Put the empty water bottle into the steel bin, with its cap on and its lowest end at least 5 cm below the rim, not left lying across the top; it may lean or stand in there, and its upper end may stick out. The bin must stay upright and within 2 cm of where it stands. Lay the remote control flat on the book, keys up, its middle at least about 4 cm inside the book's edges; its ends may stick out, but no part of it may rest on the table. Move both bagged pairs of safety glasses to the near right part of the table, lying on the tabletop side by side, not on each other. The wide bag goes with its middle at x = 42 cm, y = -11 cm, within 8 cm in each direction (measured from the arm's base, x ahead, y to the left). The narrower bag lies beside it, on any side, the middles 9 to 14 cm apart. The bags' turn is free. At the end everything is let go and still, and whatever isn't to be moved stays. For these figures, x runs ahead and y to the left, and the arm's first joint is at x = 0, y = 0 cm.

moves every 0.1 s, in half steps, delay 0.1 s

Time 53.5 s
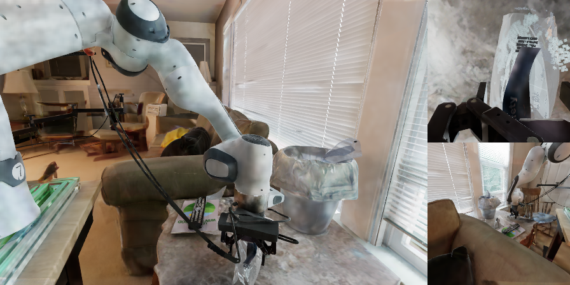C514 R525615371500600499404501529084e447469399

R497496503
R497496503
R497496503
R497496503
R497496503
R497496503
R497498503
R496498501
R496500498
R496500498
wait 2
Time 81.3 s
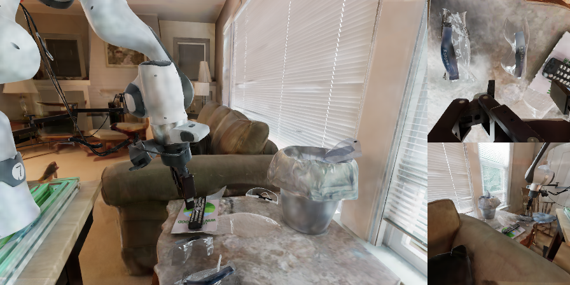C514 R483571375517598507457500590066e400425398

R470492499
R479500494
R485500494
R486500493
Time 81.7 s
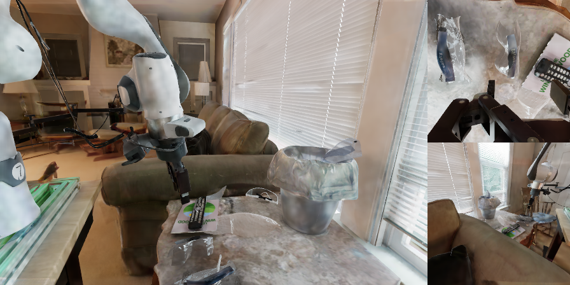C514 R480569376515598510458497591066e398421393

R489500496
R493500498
hold
hold
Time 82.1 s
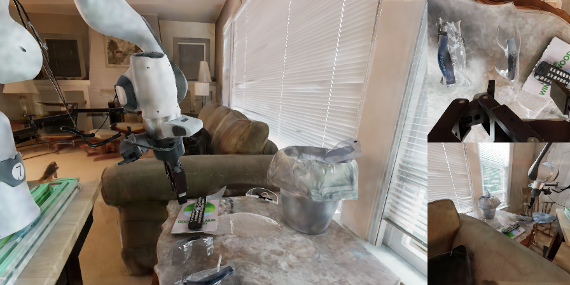C514 R479569375515598509458498591066e397421393

hold
hold
hold
hold
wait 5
